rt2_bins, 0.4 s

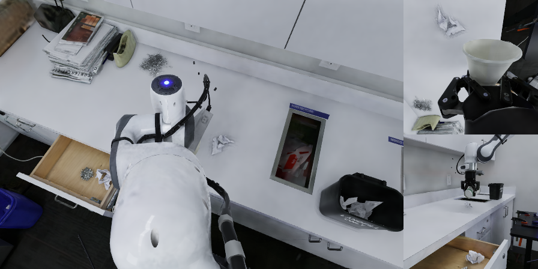R 498 232 123, 1 4 -100, -99 10 -1, 69. Camera 220 33 867, 41 15 -90, 33 -95 -1

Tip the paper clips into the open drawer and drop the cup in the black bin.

0 136 92 135 132 128 128 56
